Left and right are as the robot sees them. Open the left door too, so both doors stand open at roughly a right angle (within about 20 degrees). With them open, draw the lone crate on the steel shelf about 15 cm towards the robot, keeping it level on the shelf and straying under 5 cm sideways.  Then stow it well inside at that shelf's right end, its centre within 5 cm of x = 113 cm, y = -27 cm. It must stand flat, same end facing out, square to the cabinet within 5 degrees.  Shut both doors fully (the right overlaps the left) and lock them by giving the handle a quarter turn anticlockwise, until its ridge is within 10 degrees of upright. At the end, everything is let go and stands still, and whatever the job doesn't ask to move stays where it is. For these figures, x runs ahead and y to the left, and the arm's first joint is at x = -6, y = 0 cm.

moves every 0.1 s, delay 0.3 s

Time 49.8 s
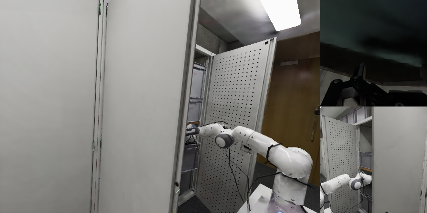C505 R555627601459565564429522433088e630566460

R576493442482505498500
R589510434479506498500
R594522427477505497500
R591523425477505497500
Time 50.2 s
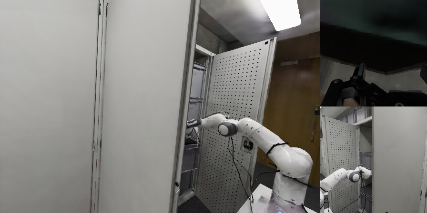C505 R565611596460566563426517435088e633542456

R586513430479504498500
R571505440484503499500
R560502450488502499500
R541501463493501499500
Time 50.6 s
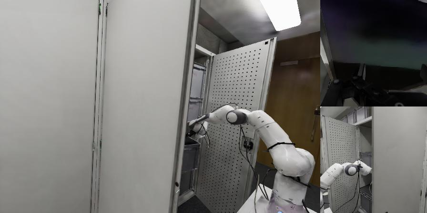C505 R589619583465578552422507438088e642524452

R527502473495500499500
R512499482
R504496489e511492496
R500494494e509494497
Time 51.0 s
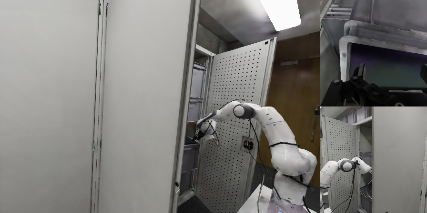C505 R608622572469584543420501440088e650514447

R501492497
R502492499
R502492500
R502493500
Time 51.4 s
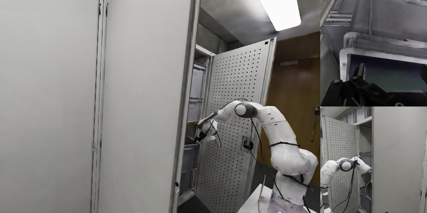C505 R609623568468585541420499440088e652512446

R502495500
R501498499
hold
hold
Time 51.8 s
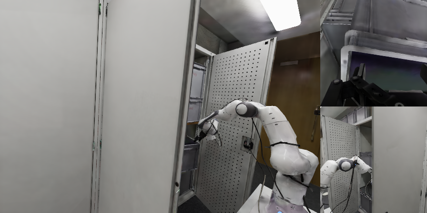C505 R610622568468585541421500439088e653511446

hold
R500500502
R500500502
R500500502
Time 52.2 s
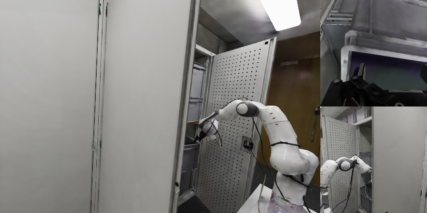C505 R610621567468585541421500439088e654511446

R500500502
hold
hold
hold
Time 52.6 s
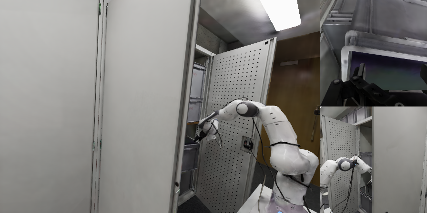C505 R610621568468585541420500439088e654511446

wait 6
R501504500501501500476
R501508499501503501476
R504519495501508501479
R506529490501512502489
R509537486502515502500
R510542484502517502500
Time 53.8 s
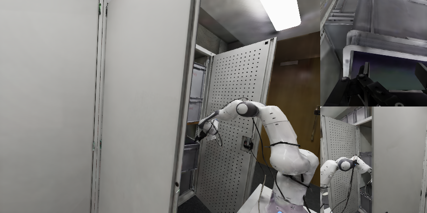C505 R611621568469585543420501441070e653511446

R507535492502514502500
R502527502502511503500
R496516516502507503500
R492508526502504504500
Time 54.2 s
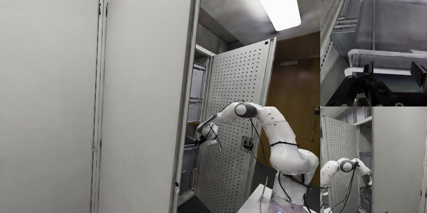C505 R613632564476583550411502454063e651514448

R490504538503501504500
R489504546504499504500
R490506553504497504500
R490507559504494504500
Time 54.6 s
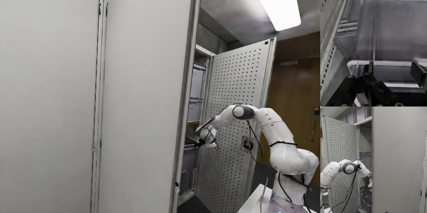C505 R612636567477582552409501458063e650518451

R488502567505492504500
R487500572506492504500
R487501571506492504500
R488502567507492504500
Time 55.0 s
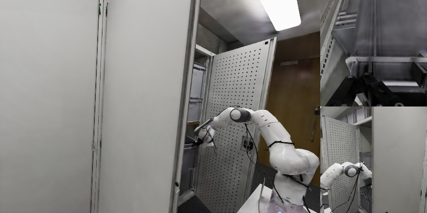C505 R610637577474580554410501456063e650525456

R489503559506494504500
R490503553506495504500
R490503548505495503500
R490502544505495503500
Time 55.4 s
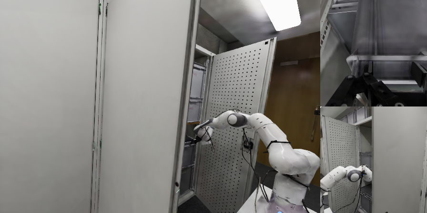C505 R608636593469577555413500451063e651535462

R490502539504496503500
R490503536504497503500
R491502533504497503500
R492502529504497503500
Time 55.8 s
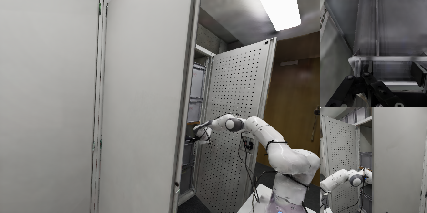C505 R607637603465575557415500448063e651545466

R492503527504498503500
R493502525503498503500
R493502525503498503500
R493501524503498503500
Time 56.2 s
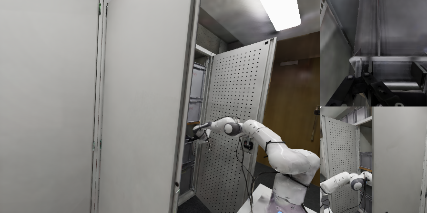C505 R605637610463572558416501446063e651554468

R494500523503498504500
R494500521504498504500
R494501521504498503500
R494500518505499503500
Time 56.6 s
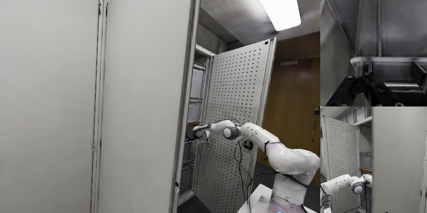C505 R605637615461571559417501445063e651562470

R495500514504500503500
R495500508504500503500e502549494
R496499503502499502500
R495498501
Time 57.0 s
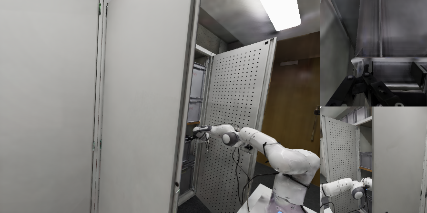C505 R604637620459569560417501444063e652573470

R494498501e501519497
R500500500500500500500
hold
hold
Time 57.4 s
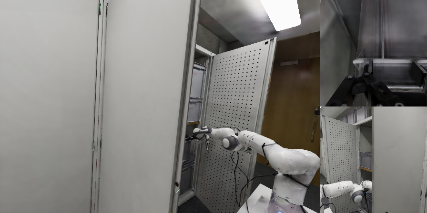C505 R604638621459567562417501444063e652580469

hold
hold
hold
hold
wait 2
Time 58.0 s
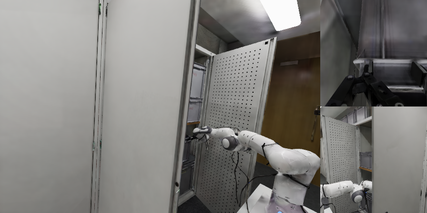C505 R605638621459567562417501444063e652581469

R501499496500499500483
R503498493499499500483
R509494482498498499487
R514491471497497498500
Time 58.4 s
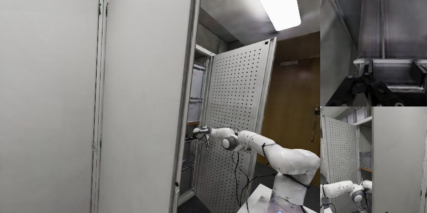C505 R605638621459567562417501445062e652580469

R511485460498490492500
R506480450499483486500
R494480443501475478500
R486483438504470472500
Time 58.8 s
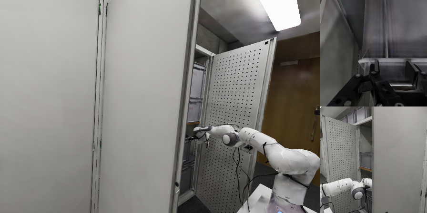C505 R608636621460565564416502446047e652570470

R481482440508467468500
R478477445511465467500
R474478452513464468500
R470481457515463469500
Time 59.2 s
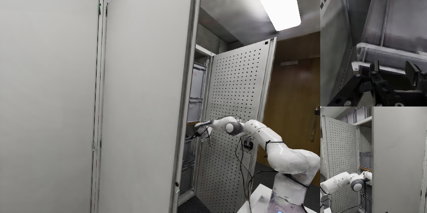C505 R608628613460570560431520431047e654550468

R468485463516463469500
R466487466517463470500
R465488469517463471500
R464488471517463472500
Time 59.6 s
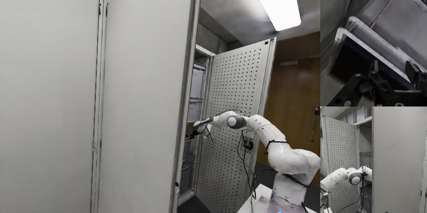C505 R601622603463573557466547418047e653538464

R468488475515467475500
R472488477513471478500
R479490480510477483500
R484492483507483487500
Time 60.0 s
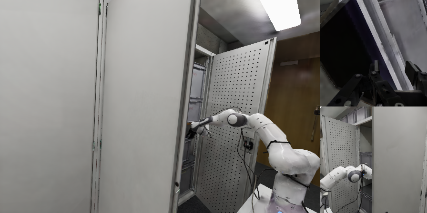C505 R592619598464574557509564423047e651534462

R490494486504488492500
R493496488503492495500
R495497489502494496500
R495497489501495497500
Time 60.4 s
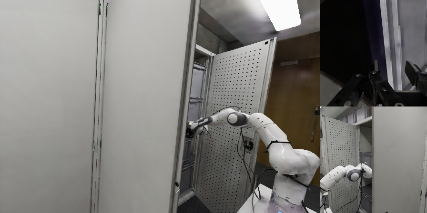C505 R586617595464574557533567434047e649532461

R495497489501495497500
R495496489501495497500
R495496490501496498500
R496497492
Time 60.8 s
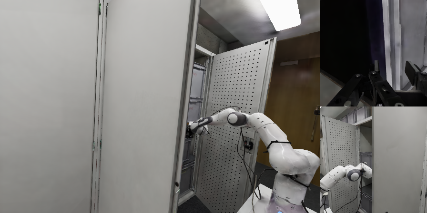C505 R586617595465574557537567435047e649532460

R499498495
hold
R502501501
R501501502
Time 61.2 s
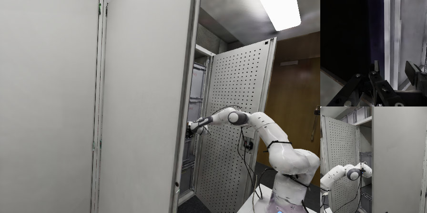C505 R584616592464575556540567437047e650530459

R500501502
R498500502
R498500502
R499501502
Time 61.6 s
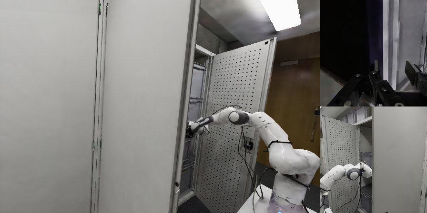C505 R585616592464575556541567437047e650529459

R499501502
R499501502
R499501502
R499501502
R499501502
R499501502
R499501502
R499501502
R499501502
R503502507
R507504511501500501500
R518509522502498502500
R527513532503497502500
R536517541503496503500
R539519547504495503500
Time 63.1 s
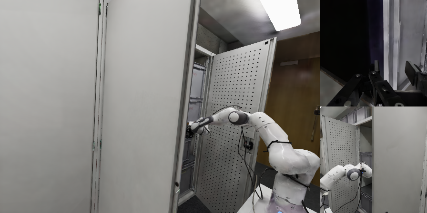C505 R586616593464574556540567438047e651531460

R528521543503495503500
R515522538502496502500
R499522531501497502500
R486522527500497501500
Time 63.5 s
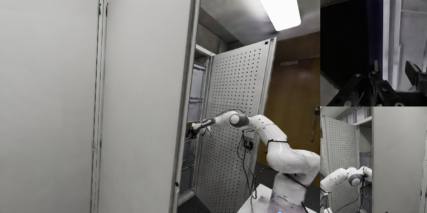C505 R597621603461571558540570441047e658539466

R481520523
R481519521
R485514517
R489511513
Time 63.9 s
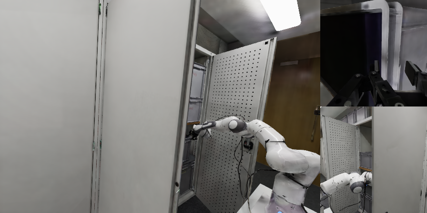C505 R600627612459570558540571442047e660552470

R493507509
R494503505
R495501502
R495500500
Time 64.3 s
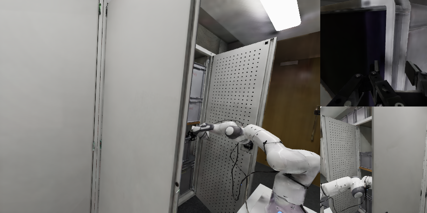C505 R597632616457569558540572443047e656564471

R495500499
R495501498
R496501498
R497502498
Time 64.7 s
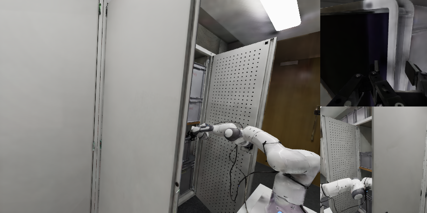C505 R597632618457569559539573444047e655568471

R499502499
hold
hold
hold
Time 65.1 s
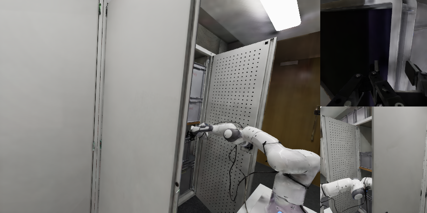C505 R595632617458570557542571444047e654569470

hold
hold
hold
R500499500500500500460
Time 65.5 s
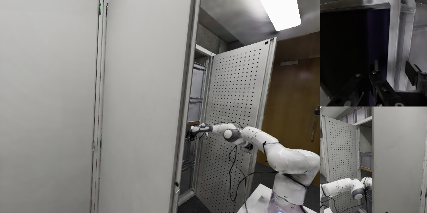C505 R596632617458570557541571443047e654569470

R500498500500500500460
R500498500500500500460
R500498499500500500466
R500498499500500500475
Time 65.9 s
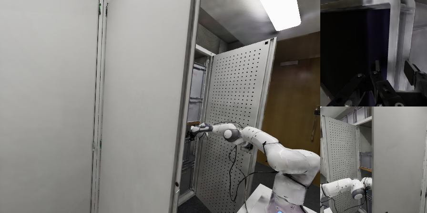C505 R596632617458570557541571443039e654569470

R501501499500500500485
R501501499500500500485
R501501499500500500485
hold
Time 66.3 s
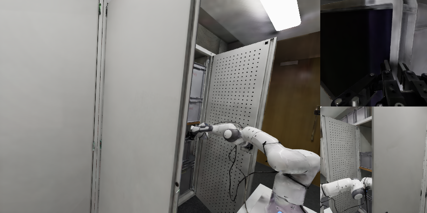C505 R595631617458570558541571443015e654569470

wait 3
R501490499
R501488499
R501487499
R501487499
R504487496
R507488494
R515488488
R523488483
R533487476
R542487470
R548490465
R550491461
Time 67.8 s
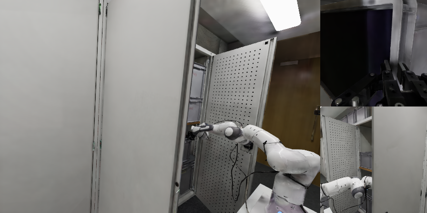C505 R597631616458570558541572443014e656564471

R550489458
R548491456
R547492454
R546493453
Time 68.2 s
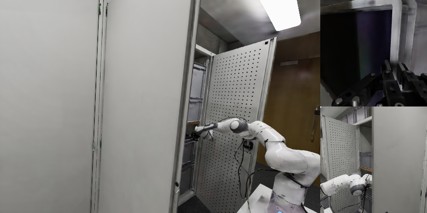C505 R608631611458569559540572443013e666552471

R534493461
R532492463
R530493465
R528494467
